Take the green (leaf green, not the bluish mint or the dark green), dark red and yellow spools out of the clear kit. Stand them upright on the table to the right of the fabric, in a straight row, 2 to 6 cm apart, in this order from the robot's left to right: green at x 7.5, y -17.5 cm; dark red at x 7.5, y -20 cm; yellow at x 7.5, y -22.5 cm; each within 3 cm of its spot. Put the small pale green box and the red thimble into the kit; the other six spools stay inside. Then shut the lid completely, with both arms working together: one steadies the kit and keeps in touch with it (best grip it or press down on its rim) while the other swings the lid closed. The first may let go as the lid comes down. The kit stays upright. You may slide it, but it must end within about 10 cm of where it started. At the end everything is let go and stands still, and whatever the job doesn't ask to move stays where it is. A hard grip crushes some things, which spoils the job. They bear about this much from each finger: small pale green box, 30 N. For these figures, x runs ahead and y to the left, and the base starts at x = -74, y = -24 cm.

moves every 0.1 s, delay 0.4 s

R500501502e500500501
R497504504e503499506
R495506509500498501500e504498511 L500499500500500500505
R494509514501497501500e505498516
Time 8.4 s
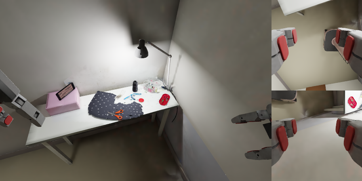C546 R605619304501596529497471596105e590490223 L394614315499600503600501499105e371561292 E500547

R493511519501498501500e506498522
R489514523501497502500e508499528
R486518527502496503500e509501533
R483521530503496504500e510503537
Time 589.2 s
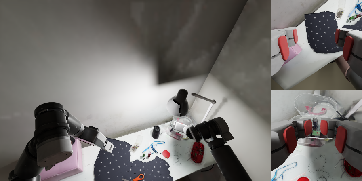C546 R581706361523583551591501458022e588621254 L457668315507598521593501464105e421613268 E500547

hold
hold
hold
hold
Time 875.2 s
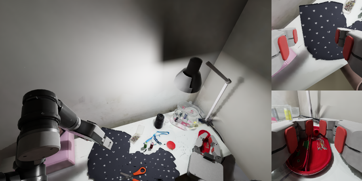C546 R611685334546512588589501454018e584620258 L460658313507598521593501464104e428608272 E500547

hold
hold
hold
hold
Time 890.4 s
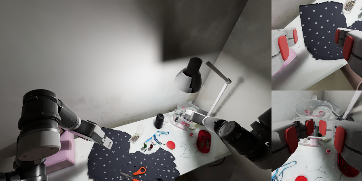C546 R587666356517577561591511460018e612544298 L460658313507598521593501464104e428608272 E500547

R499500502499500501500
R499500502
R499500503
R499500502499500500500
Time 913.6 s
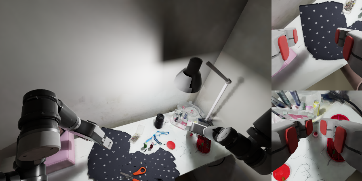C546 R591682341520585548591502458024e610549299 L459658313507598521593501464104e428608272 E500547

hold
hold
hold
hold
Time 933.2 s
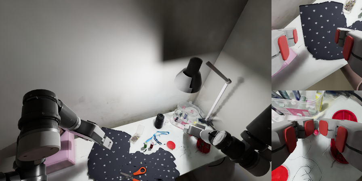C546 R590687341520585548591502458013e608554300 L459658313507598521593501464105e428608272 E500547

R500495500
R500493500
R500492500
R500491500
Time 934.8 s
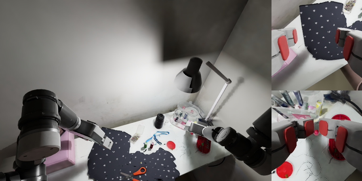C546 R590681341520585548591502459013e609548299 L459658313507598521593501464105e428608272 E500547

hold
hold
hold
hold
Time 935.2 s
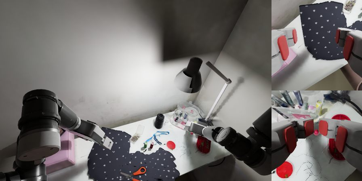C546 R590681341520585548591502459013e609548299 L459658313507598521593501464105e428608272 E500547

hold
hold
hold
hold
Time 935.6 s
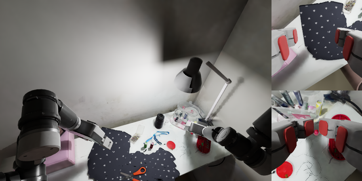C546 R590681341520585548591502459013e609548299 L459658313507598521593501464104e428608272 E500547

hold
hold
hold
hold
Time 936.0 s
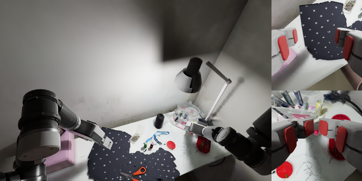C546 R590681341520585548591502459013e609548299 L459658313507598521593501464105e428608272 E500547

hold
hold
hold
hold
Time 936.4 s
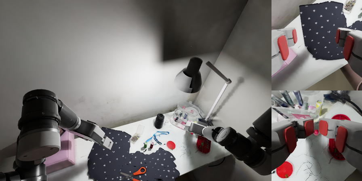C546 R590681341520585548591502459013e609548299 L459658313507598521593501464105e428608272 E500547

hold
hold
hold
hold
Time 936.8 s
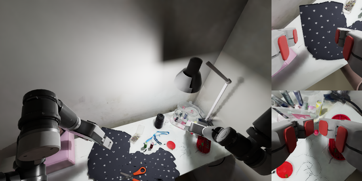C546 R590681341520585548591502459013e609548299 L459658313507598521593501464104e428608272 E500547

hold
hold
hold
hold
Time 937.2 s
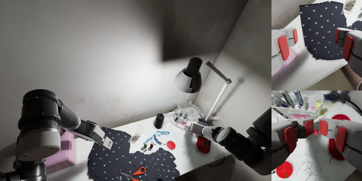C546 R590681341520585548591502459013e609548299 L459658313507598521593501464105e428608272 E500547

hold
hold
hold
hold
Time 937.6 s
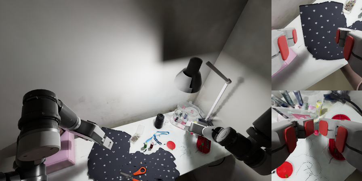C546 R590681341520585548591502459013e609548299 L459658313507598521593501464105e428608272 E500547

hold
hold
hold
hold
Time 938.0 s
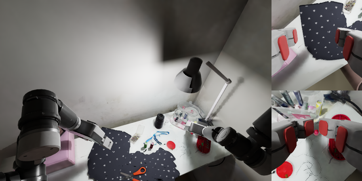C546 R590681341520585548591502459013e609548299 L459658313507598521593501464104e428608272 E500547

hold
hold
hold
hold
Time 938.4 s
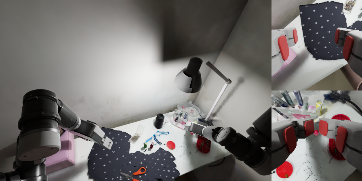C546 R590681341520585548591502459013e609548299 L459658313507598521593501464105e428608272 E500547

hold
hold
hold
hold
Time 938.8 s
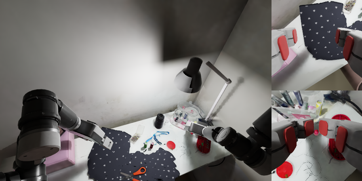C546 R590681341520585548591502459013e609548299 L459658313507598521593501464106e428608272 E500547

hold
R500497500
R500494499
R500491499
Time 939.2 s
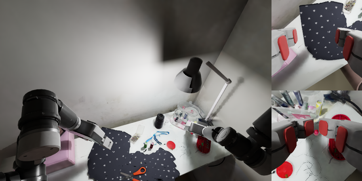C546 R590681341520585548591502459013e609548299 L459658313507598521593501464104e428608272 E500547

R500489500
R500488500
R500487500
R500486500
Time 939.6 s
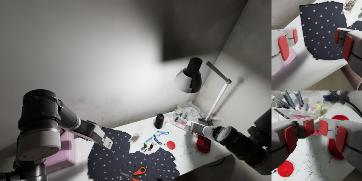C546 R590679341520585548591502459013e610547299 L459658313507598521593501464105e428608272 E500547

R500486500
R499487501
R499487502
R499488504
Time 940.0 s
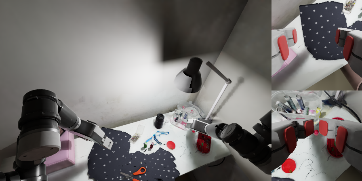C546 R590674341520585548591502459013e611542298 L459658313507598521593501464106e428608272 E500547

R499490506
R498493508
R498495509501500501500
R498497511
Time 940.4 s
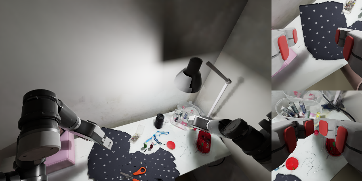C546 R589668341520585548591502459013e611538296 L459658313507598521593501464104e428608272 E500547

R498499513500500501500
R497500514501500502500
R498500512
R499500507e497498500
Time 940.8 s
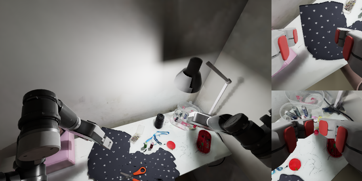C546 R589666344520585548591503459013e612536295 L459658313507598521593501464105e428608272 E500547

R498500507
R499500509
R498500509500501501500
R498500508
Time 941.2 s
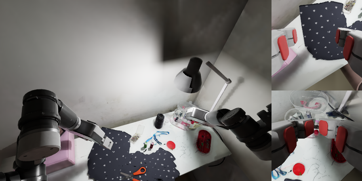C546 R587665349518585549591505459013e613536295 L459658313507598521593501464105e428608272 E500547

R499500507
R499500506501500501500
R499500506
R500500503
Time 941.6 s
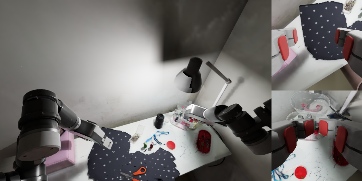C546 R587666353518585549590506458013e612535295 L459658313507598521593501464104e428608272 E500547

R499500503
R499500504
R499500504
R499500504
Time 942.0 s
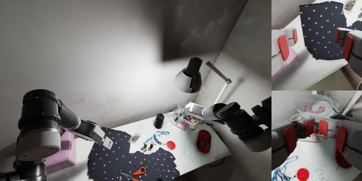C546 R586666355517585550591507458013e612536296 L459658313507598521593501464105e428608272 E500547

R499500503
R499500503500500501500
R500500502
R500500502
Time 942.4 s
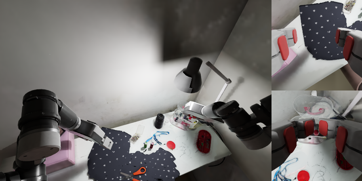C546 R586666357517585550590507458013e612536296 L459658313507598521593501464105e428608272 E500547

R500500502
R500500502
R499500502
R499500503
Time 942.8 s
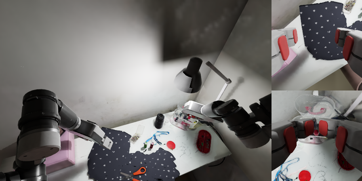C546 R585666358516585550590507458013e612536296 L459658313507598521593501464104e428608272 E500547

R500500503
R500500502
hold
R499500501
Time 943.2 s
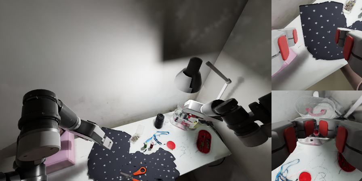C546 R586666359516585550590507458013e612536296 L459658313507598521593501464105e428608272 E500547

R500500502501500501500
R500500503
R500500502
hold
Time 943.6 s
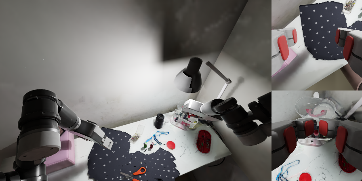C546 R586666360516585550590507458013e612537296 L459658313507598521593501464105e428608272 E500547

hold
hold
hold
hold
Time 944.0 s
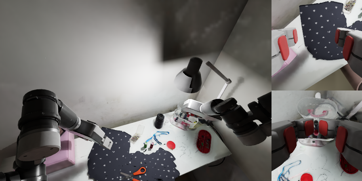C546 R585666361515585551590509458013e612537296 L459658313507598521593501464104e428608272 E500547

hold
hold
hold
hold
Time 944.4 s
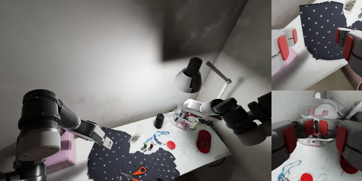C546 R585666361515585551590509458013e612537296 L459658313507598521593501464106e428608272 E500547

hold
hold
hold
hold
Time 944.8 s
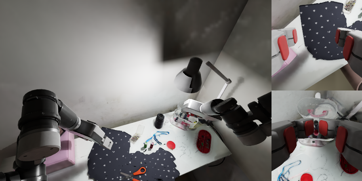C546 R585666361515585551590509458013e612537296 L459658313507598521593501464105e428608272 E500547

hold
hold
hold
hold
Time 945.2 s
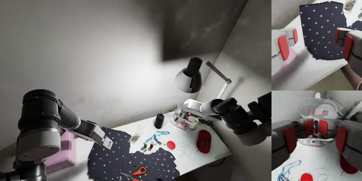C546 R585666361515585551590509458013e612537296 L459658313507598521593501464105e428608272 E500547

hold
hold
hold
hold
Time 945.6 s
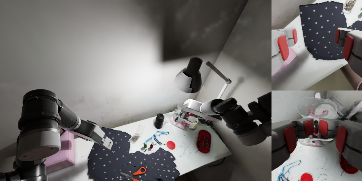C546 R585666361515585551590509458013e612537296 L459658313507598521593501464106e428608272 E500547

hold
hold
hold
hold
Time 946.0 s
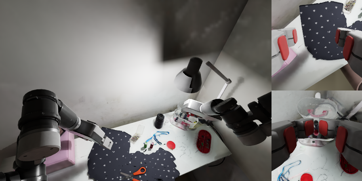C546 R585666361515585551590509458013e612537296 L459658313507598521593501464105e428608272 E500547

hold
hold
hold
hold
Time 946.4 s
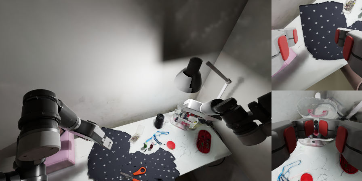C546 R585666361515585551590509458013e612537296 L459658313507598521593501464105e428608272 E500547

hold
hold
hold
hold
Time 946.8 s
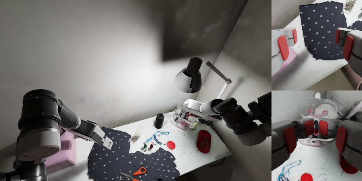C546 R585666361515585551590509458013e612537296 L459658313507598521593501464106e428608272 E500547

hold
hold
hold
hold
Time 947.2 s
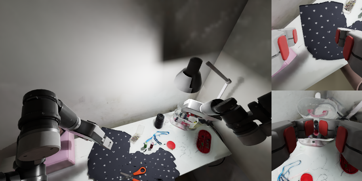C546 R585666361515585551590509458013e612537296 L459658313507598521593501464105e428608272 E500547

hold
hold
hold
hold
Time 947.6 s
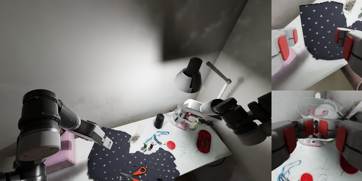C546 R585666361515585551590509458013e612537296 L459658313507598521593501464105e428608272 E500547

hold
hold
hold
hold
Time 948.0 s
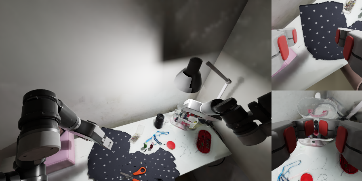C546 R585666361515585551590509458013e612537296 L459658313507598521593501464105e428608272 E500547

hold
hold
hold
hold
